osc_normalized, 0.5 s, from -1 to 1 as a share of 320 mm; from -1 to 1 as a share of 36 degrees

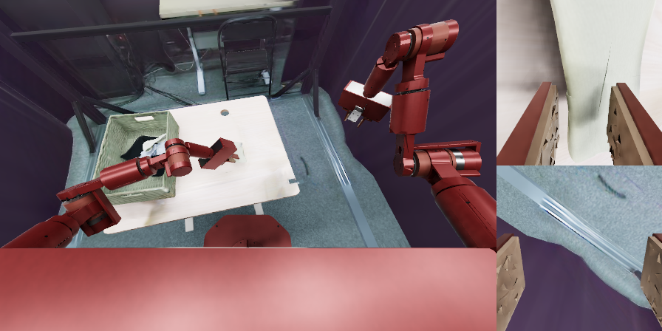R 511 -401 203, 10 -23 -97, 67 74 -11, 46. L 432 58 44, 27 -58 -77, 31 -70 64, 18. Base. Head 0 64. Camera 80 -2 701, 44 0 -90, 0 -100 0

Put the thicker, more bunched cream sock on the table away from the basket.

[0.000, 0.000, 0.000, 0.000, 0.000, 0.000, -0.24, 0.001, -0.001, -0.018, 0.000, 0.000, 0.000, 0.68, 0.000, 0.000, 0.000, 0.000, 0.000]
